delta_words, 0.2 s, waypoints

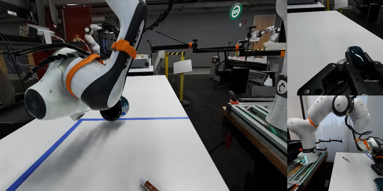R -132 164 631, 30 18 94, 95 1 -31, 26. Camera 310, -1 28 96, 100 4 0

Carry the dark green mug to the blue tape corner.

R left 4 down 11 away 8 tipaway 5 ccw 13 tipright 2 close 26
